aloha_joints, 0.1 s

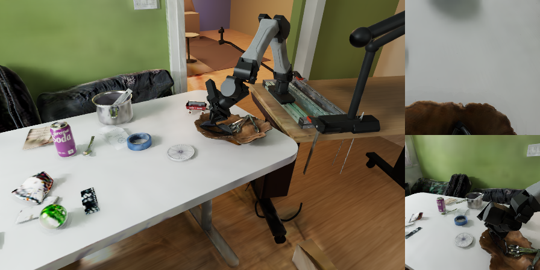R joints 45 126 86 -25 42 23, 394 246 70, 70 -26 -67, 4 -92 40, 20. Camera 566 1168 566, -12 -85 -52, -99 14 0
[0.779, 2.194, 1.496, -0.433, 0.738, 0.398, 0.27]

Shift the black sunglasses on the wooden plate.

[0.765, 2.202, 1.461, -0.394, 0.737, 0.375, 0.28]
